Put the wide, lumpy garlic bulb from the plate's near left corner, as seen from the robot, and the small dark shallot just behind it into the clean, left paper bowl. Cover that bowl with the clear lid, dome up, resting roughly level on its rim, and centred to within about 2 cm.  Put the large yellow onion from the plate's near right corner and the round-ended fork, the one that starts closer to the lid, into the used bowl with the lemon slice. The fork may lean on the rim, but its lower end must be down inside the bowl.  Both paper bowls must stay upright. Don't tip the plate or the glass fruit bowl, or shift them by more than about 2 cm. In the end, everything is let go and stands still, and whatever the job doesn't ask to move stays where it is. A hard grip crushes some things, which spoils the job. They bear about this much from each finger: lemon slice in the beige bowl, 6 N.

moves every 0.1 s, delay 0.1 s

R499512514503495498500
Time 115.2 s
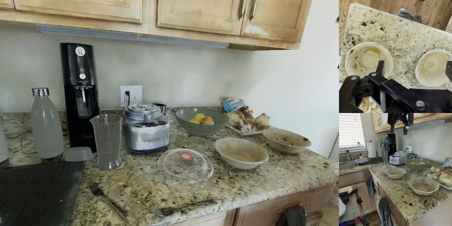C518 R648504398490599491418486444088e673432286

R499524528506490496500
R498541549511483494500
R499554563514478491500
R499561571515476489500
R499563573515474489500
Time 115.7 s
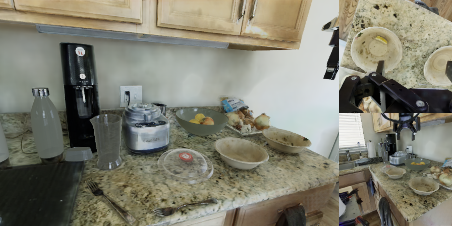C518 R647514411495600502427497432088e671431293

R499563574515474489500
R500561575516473489500
R500560576516473488500
R500559576517473488500
R500557578517472488500
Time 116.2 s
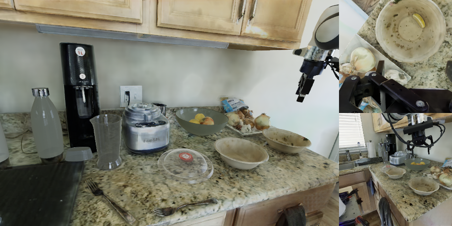C518 R646538438503597522452521415088e662433314

R500556581517472488500
R501552585514477489500
R501549589511483491500
R501539583507488494500
R500531575506490496500
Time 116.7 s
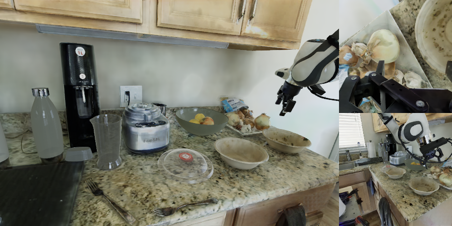C518 R646560466506591541482542411088e652442338

R499518554504493498500
R499508535503496499500
R498500521502498500500
R497496512
R498495509
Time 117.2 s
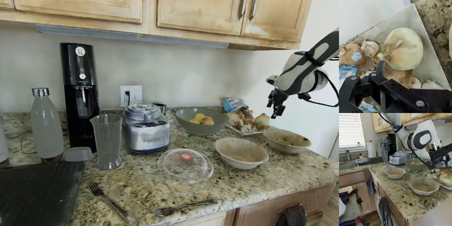C518 R646565478506590544487545411088e649451350

R499496507
R500498505
R500500503
hold
hold
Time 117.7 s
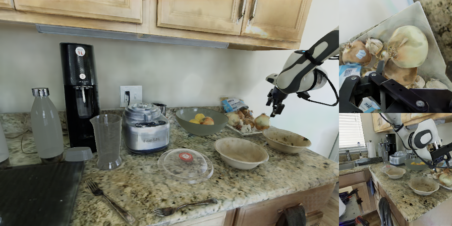C518 R645564479505589545487545412088e649451351

hold
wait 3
R501512508
R502526516
R503537522
R503544526
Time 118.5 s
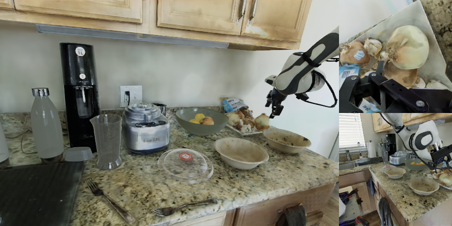C518 R645569481505590544487544411088e649455354

R502542525
R501536524
R500527521
R500521518
R500517516
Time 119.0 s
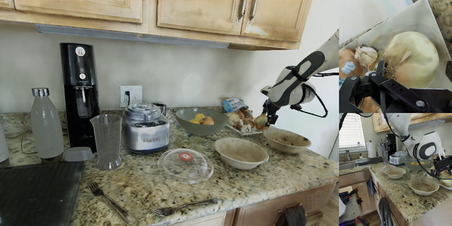C518 R647582488505590544487545411088e649464363

R500519514
R499514510
R499509507
R498505504
R498502503
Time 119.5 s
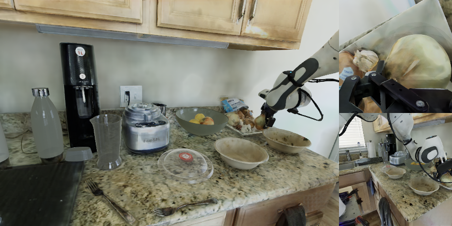C518 R647587491506589544487545411088e649469366

R498500502
hold
hold
hold
R500499501501499500460
R500500501500499500460
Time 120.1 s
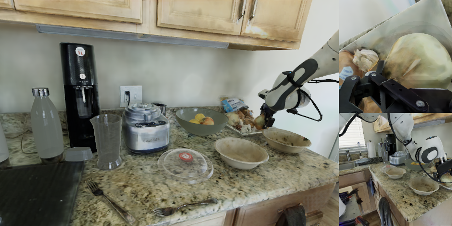C518 R646587491505589545488545412088e649469366

R500500500500500500460
R500500500500500500460
R500500500500500500460
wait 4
R500483494
R500467489
R501447481
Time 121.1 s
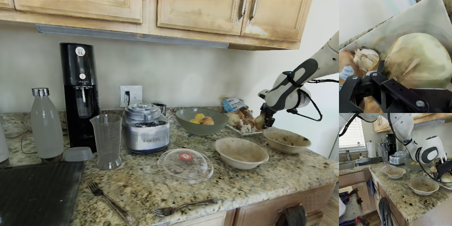C518 R646586492505589545488545412086e649468366

R502431472
R504431458498505500490
R506438447495511500490
R508455439493521501490
R509470436492530503490
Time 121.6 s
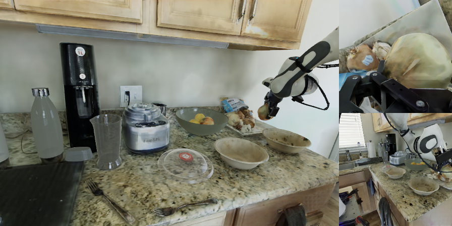C518 R647566486507589545481545413086e648457356

R510482434492536504490
R512488434492538505490
R514491434493540505490
R515491435493540505490
R515491437493540505490
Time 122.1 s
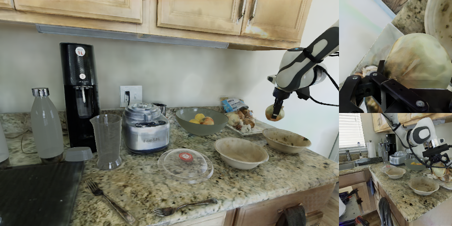C518 R649565469518593532447537424086e643449346

R514491438493540505490
R513495444493539504490
R512499449493537504490
R510516457495527502490
R509532463497517502490
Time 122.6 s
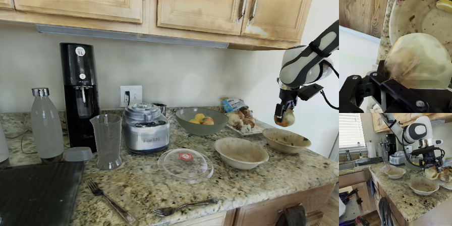C518 R652566453523596515417528452086e642446341

R507540471498510501490
R505544480500507501490
R503537488501505500490
R502529493501504500490
R502519495501504500490
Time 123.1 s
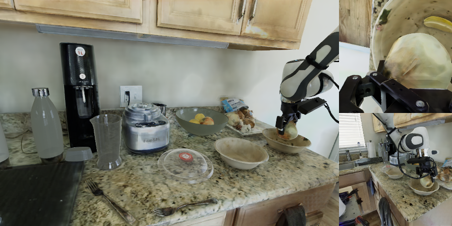C518 R653581446524597511413526458086e640449344

R502512496501504501490
R502506497501504501490
R502503497501504501490
R503500497501504501490
R502499497501504501490
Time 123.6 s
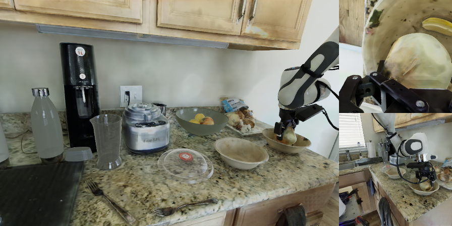C518 R653587446524596511413527459086e638452347

R502497497500504501514
R502497497500504501500
R502497497500504501500
R502497497500503501500
R502497496
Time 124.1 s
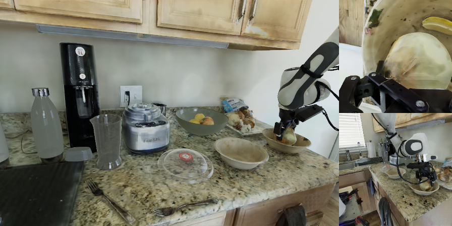C518 R653587446524596511412526460089e638452347

R502497495
R501497495
R501498495
R500499495
R500500494
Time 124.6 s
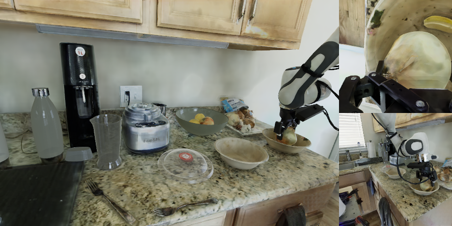C518 R654587446523597511411526462089e638451347

R499500495
R500500496
R500500497
hold
hold
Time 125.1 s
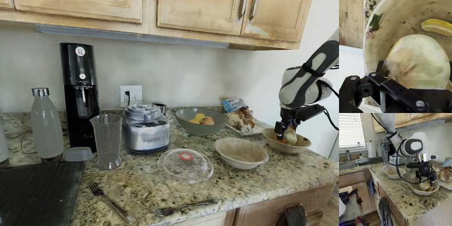C518 R654587445523597510411525462089e639451346

hold
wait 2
R497486500
R494472498
R490457496501500500500
R487446495502501500500
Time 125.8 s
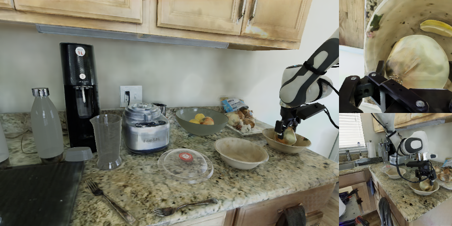C518 R653584445523597510412525461089e640449344

R481444498505506503472
R475447500507510507472
R471468507507520511474
R470488513505527514484
R468505520504532516493
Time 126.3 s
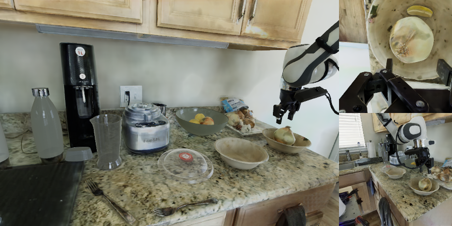C518 R644564446516598515405519477060e644442336

R466515528504535516500
R464520535504536516500
R464523540504536516500
R464524543504536516500
R465523545505536516500
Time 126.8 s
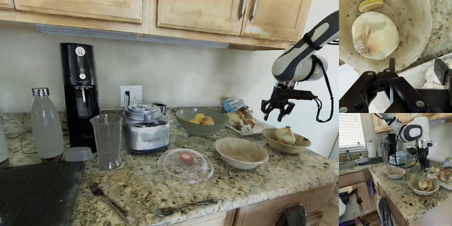C518 R632567451501599514401499516061e641445339

R466523546505536516500
R466523545505537516500
R471521541505532513500
R476519536505526511500
R485515528504517507500
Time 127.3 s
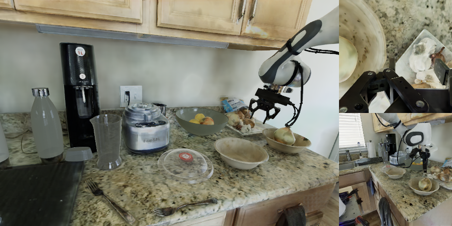C518 R619573463488597521421478557061e636452346

R492512521503510504500
R497509517502506502500
R499507515502504501500
R499507513502503500500
R499507511
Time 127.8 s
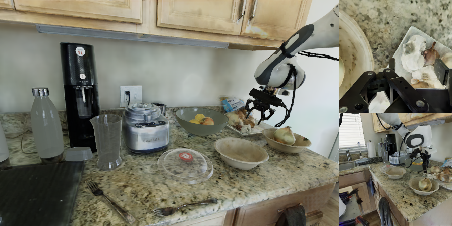C518 R617574466487596523426475563061e634455349

R499507507
R499504504
R499501502
hold
R500497499
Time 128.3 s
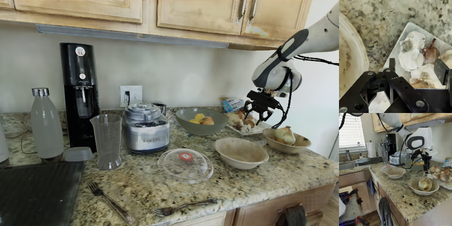C518 R617576469488596524427475563061e633457350

R500498498
R501498497
R501498497
R501498497
R501498497
R501498497
R501498497
R501499497
R501499497
R501500496
R501500496
R500500497
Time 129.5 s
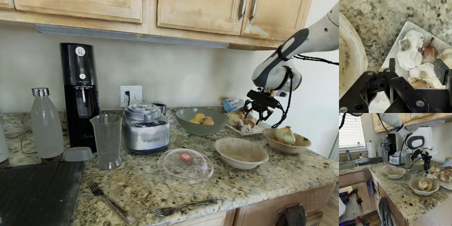C518 R617576469487596524427474563061e633457350

R500500498
hold
hold
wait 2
R493508502496499498500
R485516503491499495500
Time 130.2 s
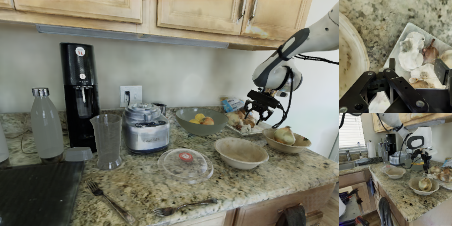C518 R617576468487596524427475563061e633457350

R482522505489498494500
R482527512490499493500
R488530515494500494500
R495532515497500495500
R500528513499500496500
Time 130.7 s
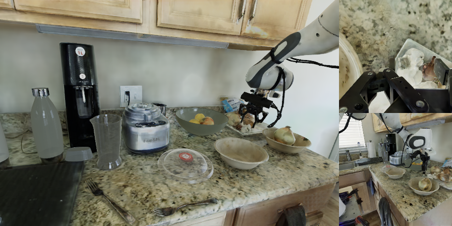C518 R611582466491599513425485564061e629462353

R501524511499501497500
R500517511
R500513511
R499511511
R499510511
